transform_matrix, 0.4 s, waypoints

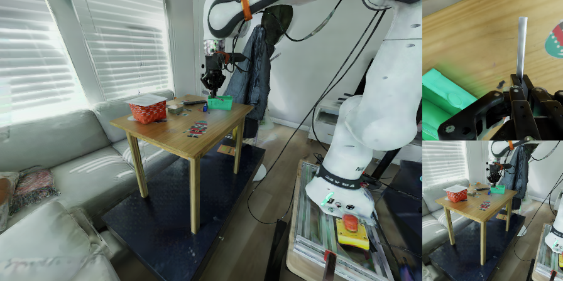R 552 -40 112, -1 0 -100, 38 92 0, 7. Camera 192 601 302, 43 -74 -52, -86 -51 1
matrix: -0.924 0.383 -0.005 0.552 0.383 0.924 0.000 -0.040 0.005 -0.002 -1.000 0.112; gripper: 0.007

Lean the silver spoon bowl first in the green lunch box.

matrix: -0.974 0.038 -0.223 0.560 0.049 0.998 -0.045 -0.104 0.221 -0.055 -0.974 0.148; gripper: 0.000
